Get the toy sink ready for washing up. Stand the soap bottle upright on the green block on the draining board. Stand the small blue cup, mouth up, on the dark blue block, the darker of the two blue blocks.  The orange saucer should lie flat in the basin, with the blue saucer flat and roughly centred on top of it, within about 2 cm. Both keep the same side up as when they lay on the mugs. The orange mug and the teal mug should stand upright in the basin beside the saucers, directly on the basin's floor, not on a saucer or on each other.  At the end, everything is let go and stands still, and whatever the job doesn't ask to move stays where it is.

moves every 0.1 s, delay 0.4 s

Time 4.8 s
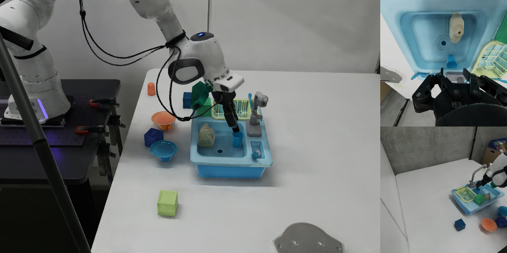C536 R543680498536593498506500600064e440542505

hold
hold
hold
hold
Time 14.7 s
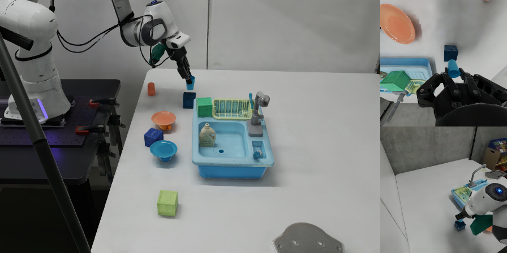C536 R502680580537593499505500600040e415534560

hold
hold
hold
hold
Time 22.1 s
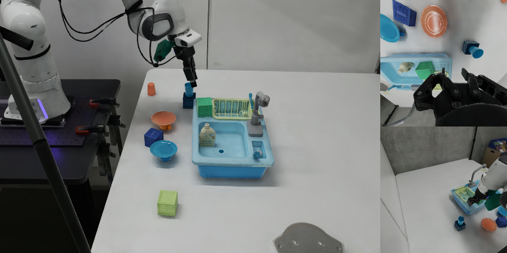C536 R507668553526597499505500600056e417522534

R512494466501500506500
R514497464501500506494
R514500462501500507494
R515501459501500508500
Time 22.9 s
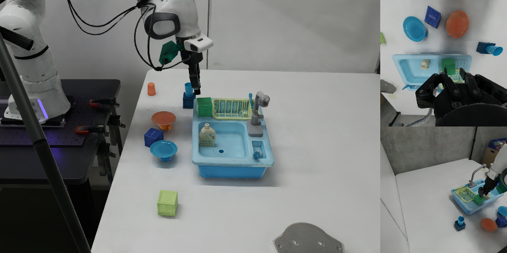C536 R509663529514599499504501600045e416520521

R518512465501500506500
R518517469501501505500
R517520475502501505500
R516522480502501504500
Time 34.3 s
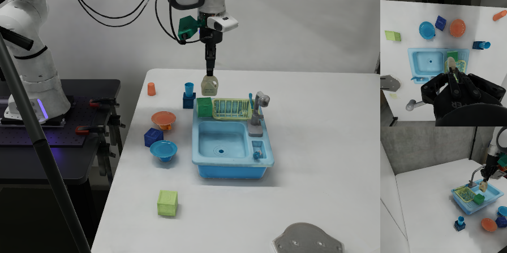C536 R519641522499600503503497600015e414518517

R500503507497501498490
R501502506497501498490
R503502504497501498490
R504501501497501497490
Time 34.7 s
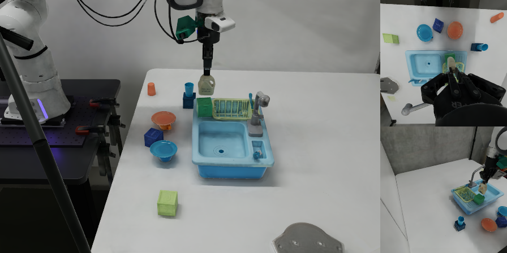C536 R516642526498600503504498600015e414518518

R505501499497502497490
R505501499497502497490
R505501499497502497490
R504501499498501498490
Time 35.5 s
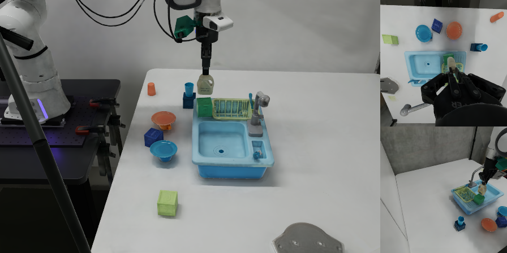C536 R516643528499600501505499600015e413517518

hold
hold
R500507499
R499512500
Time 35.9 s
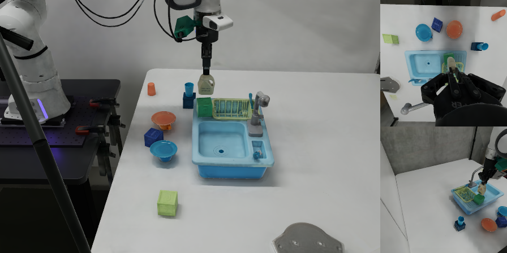C536 R516643528500600500505500600015e413517518

R499514500
R499516501
R501516501
R502516501
R503515501
R503514501
R503513501
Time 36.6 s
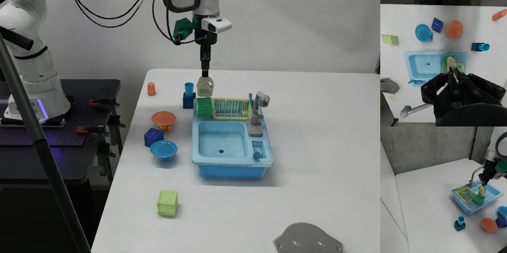C536 R515645527500600500505500600015e413518518

R503513501
R503512500
R503510500
R503508500
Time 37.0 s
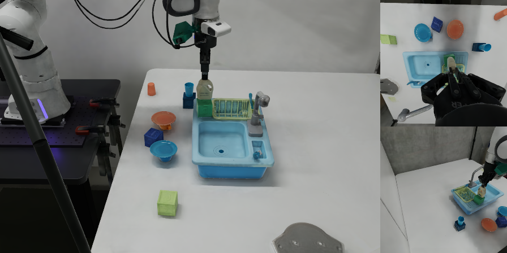C536 R515648527500600500505500600015e415518518

R503507500
R503506501
R503505501
R503504501
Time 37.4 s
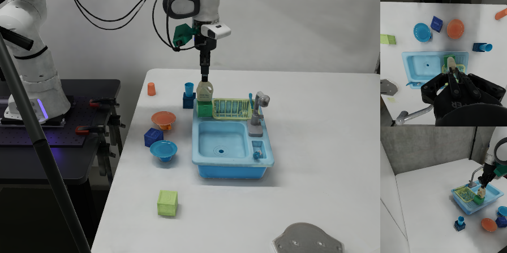C536 R515650527500600500505500600015e416519518

R503502500
R503500500
R503499500
R503499500
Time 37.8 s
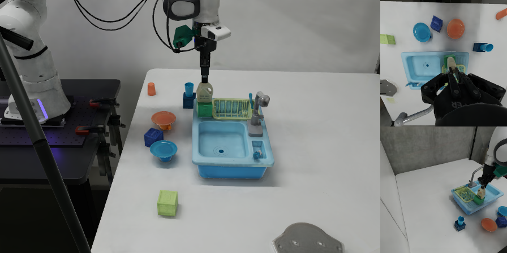C536 R515651528500600500505500600015e416519519

hold
hold
hold
hold
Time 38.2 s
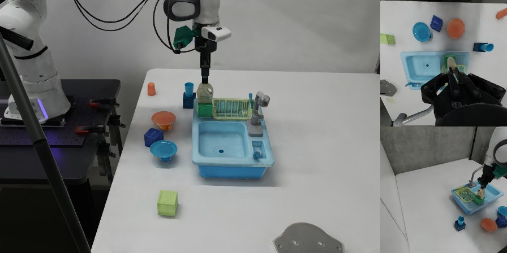C536 R515651528500600500505500600015e417520519

hold
hold
hold
hold
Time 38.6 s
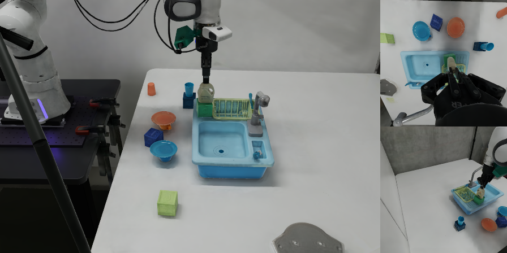C536 R516651528500600500505500600015e417520519

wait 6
R499499500500500500531
R499498500500500500531
R499497500500500500531
R499495500500500500522
R498483500500500500513
R497471500501499500500
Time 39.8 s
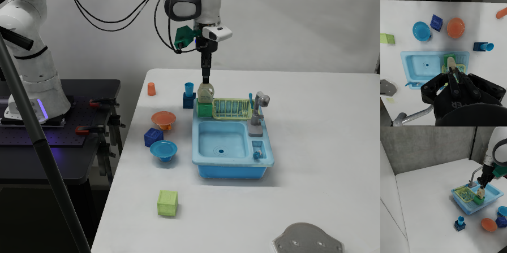C536 R516651528500600500505500600019e417520519

R483471499506495501500
R468476498512491502500
R455490497518487503500
R447503495521485503500
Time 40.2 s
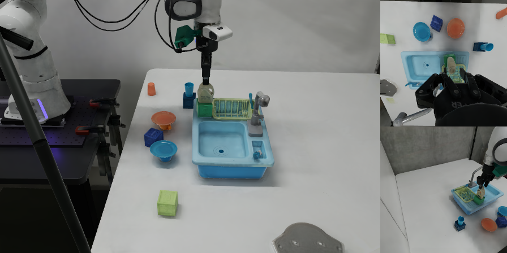C536 R516650528499600500505500600046e417520518

R448518493521485502494
R453527494520486501494
R463526496517489501500
R470531498516490501500
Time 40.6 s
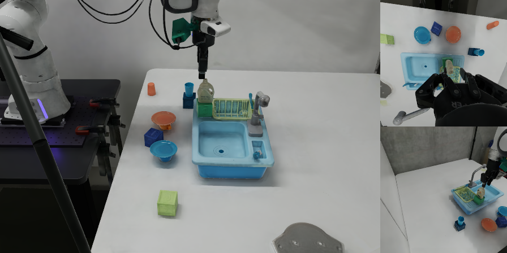C536 R510645527495599510498490599046e412517517

R475536500516490501500
R480538501515490500500
R482543500516490501493
R483546500516489501493
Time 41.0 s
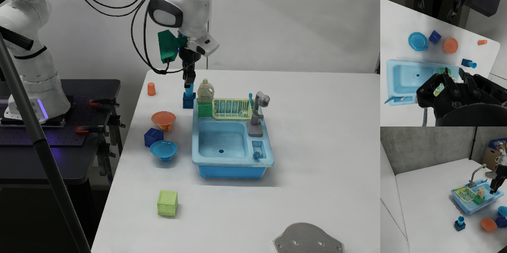C536 R497652524489596526486473595040e411516513

R487541501515490501495
R491542501517490501500
R494540502518490501500
R498534502517491500500
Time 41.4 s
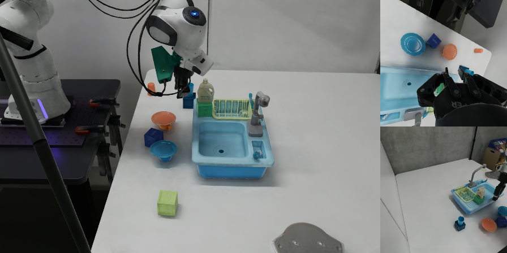C536 R490662523482591537478460589035e416520510

R501532503514494499500
R503527505512496498500
R503523507510497498500
R504518508509498498500
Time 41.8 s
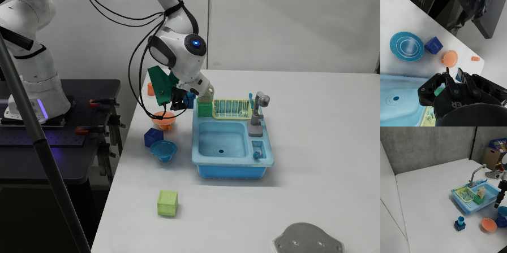C536 R484674522474585546470448580032e425526505

R504514507507499498500
R505512506507499498500
R504510505506500497500
R504510505506500497500
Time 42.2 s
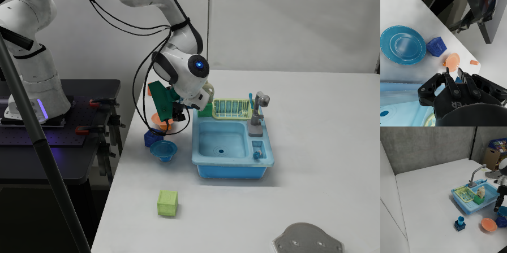C536 R482682522469580551467441574032e431533500

R503510505506500497500
R504509505506500497500
R505506504505501497500
R506503504505501497500
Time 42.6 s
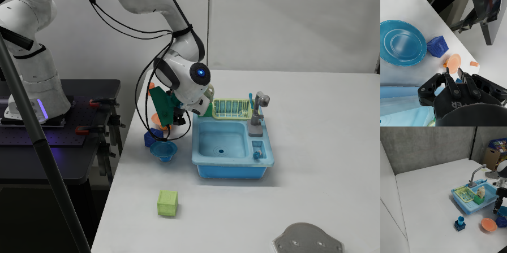C536 R482686523468579552466439571032e434537499

R506501504504501497500
R506500504504501497500
R505500504504502497500
R504500503504502498500
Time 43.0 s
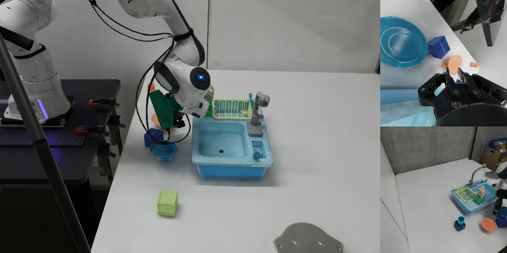C536 R481688523467578553465437570032e435538498

R503501501502501499500
hold
hold
hold
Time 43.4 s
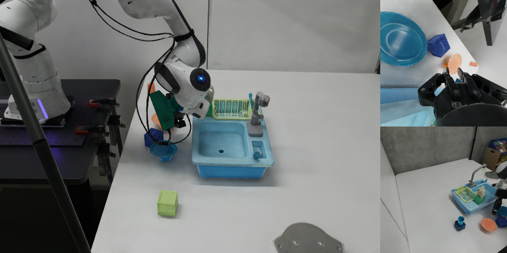C536 R482688524468577555464436568032e436539497

hold
hold
hold
hold
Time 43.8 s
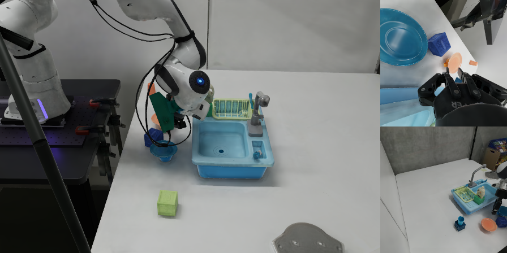C536 R483689524469576557464435567032e436540496

R497506502
R495513504
R494517507
R494520509
R496517507
R497516507
R498514506
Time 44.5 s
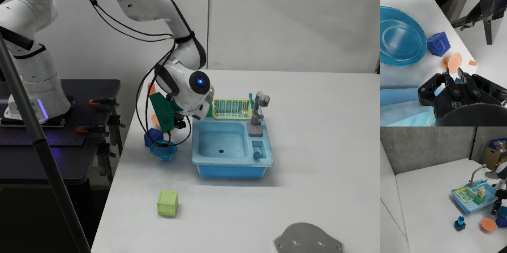C536 R482689524468576557465435567032e436540496

R499513505
R499510503
R499510503
R499510503
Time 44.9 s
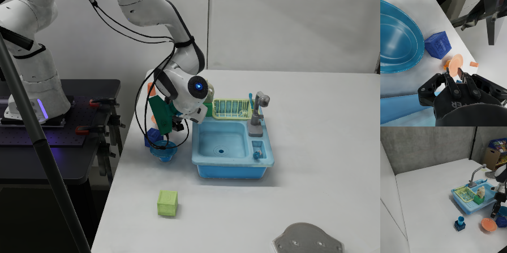C536 R480693527468575558465434567032e438543496

R498511504
R498511505
R498509503
R499507502
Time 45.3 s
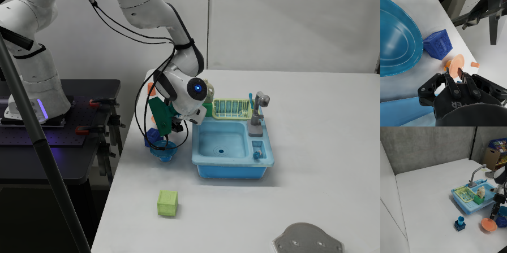C536 R479696528468575558466434567032e439544496

R499505500
R500504499
R500504499
R500504499
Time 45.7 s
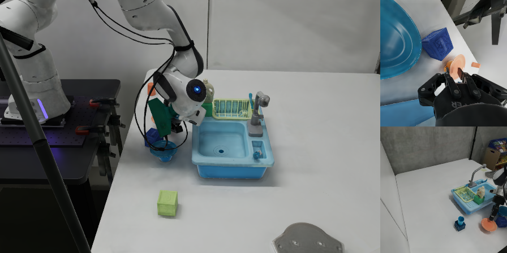C536 R479697530468575558466434567032e440545496

R499503500
R498502500
R497501500
R497500500
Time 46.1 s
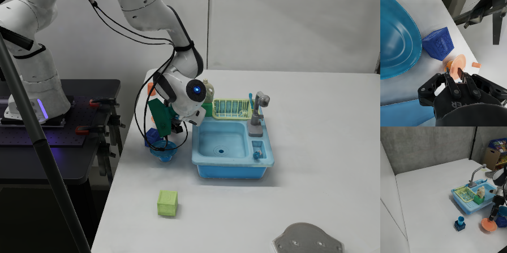C536 R479698530468575557465434567032e440545496

R498499500
R499498500
R500498500
R500498499
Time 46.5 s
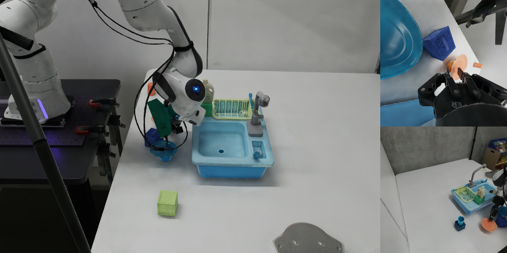C536 R479699530469576556464436568032e440546497

R500498499
R500498499
R500498499
R500498499
R500498500
R500498500
R500498500
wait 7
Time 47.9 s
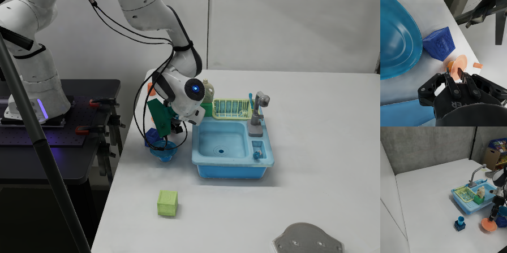C536 R479699530469577556464436568032e440545497

R500500500501500500467
R500500500501500500467
R500500500501500500471
R500500500501500500480
R500500500500500500489
R500500500500500500491
R500500500500500500491
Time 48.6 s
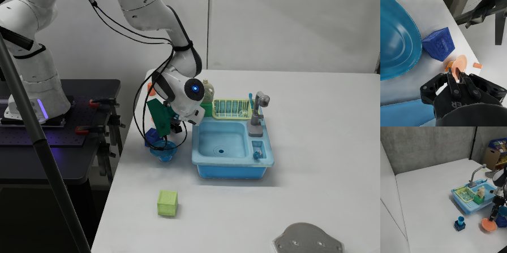C536 R479699530469577556464436568015e440545497

R500500499500500500491
hold
hold
hold
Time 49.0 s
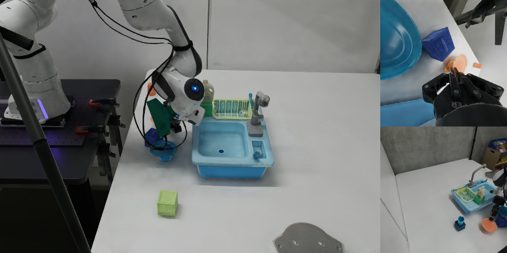C536 R479699530469576557464436568008e440545497

hold
R500491501
R499481502
R500462499499503500491
R499445495499505501492
R504439478496513502493
R508439463494520503494
R511446451493526503495
R512452446494528504495
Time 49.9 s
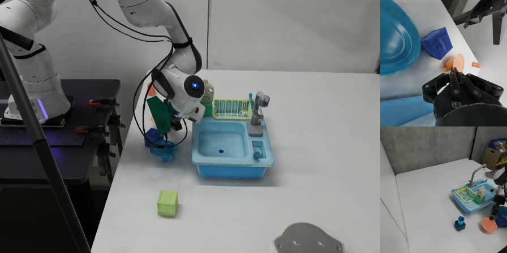C536 R480695529470577557464436568006e437542497

R512460450495527504495
R513466457496524504495
R513472467496521504495
R517475471496521503495
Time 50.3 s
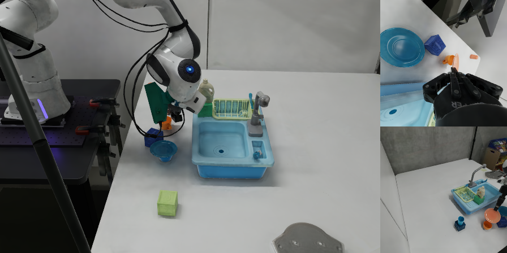C536 R484679519480580557476440576004e428531497

R522477472496521503495
R522480476496519503495
R531485476495520502495
R540490476494522501495
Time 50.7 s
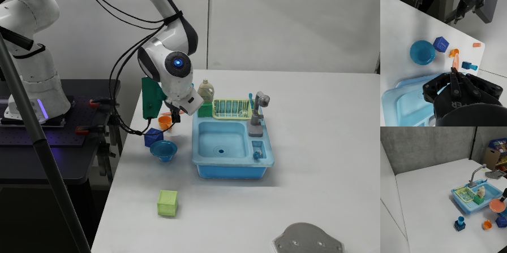C536 R489670504493583556496444582004e420525496

R539494480495520501495
R544500485494520501495
R548505488494521502495
R546509492494519502495
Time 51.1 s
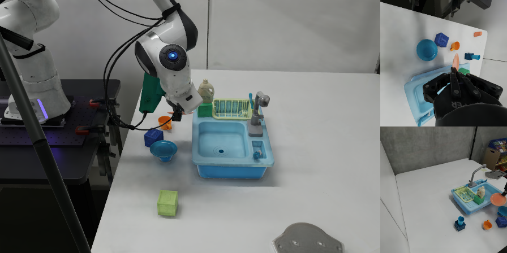C536 R493665497500584554510446584004e417523496

R550515497494520502495
R551520498494520502495
R550522499495519502495
R545525500496516502495
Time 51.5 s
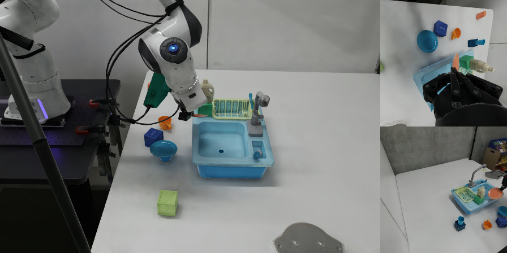C536 R504662492512587548527451583004e418523497

R538525499497514501495
R532525498497511501495
R527523497498510501495
R525520498498508501495
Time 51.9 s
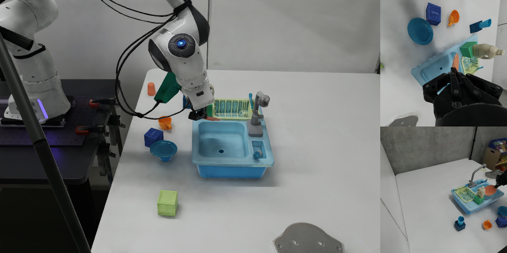C536 R515664492519590540542455579004e423526498

R523517499498507501495
R521515499498506500495
R520515500498506500495
R520515500498506500495
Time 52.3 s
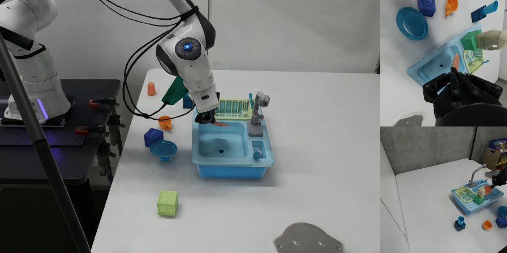C536 R521669492522590537549457576004e427530499

R519514500499506501495
R517512500499505501495
R515511500499504501495
R513509499499503500495
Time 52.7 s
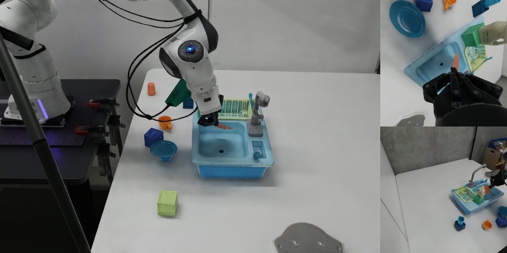C536 R524672491523591535552458575004e430532499

R511508500
R511508500
R511508500
R509508500
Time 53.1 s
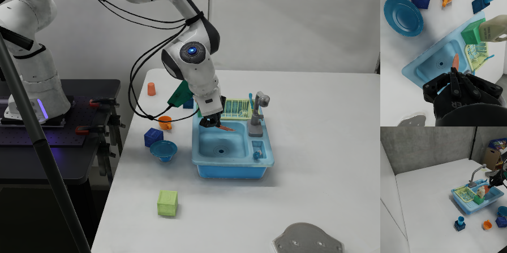C536 R525673491524591534554458573004e431533499

R507506500
R504504499
hold
hold
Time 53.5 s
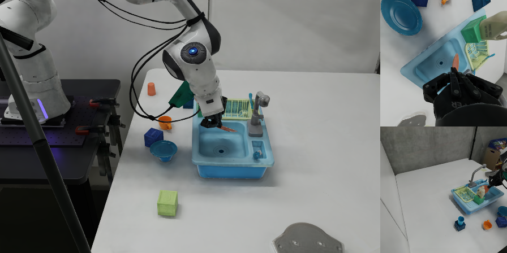C536 R527674491524591533554459573004e432534499

R499497499
R498497501
R498498501
R498498502
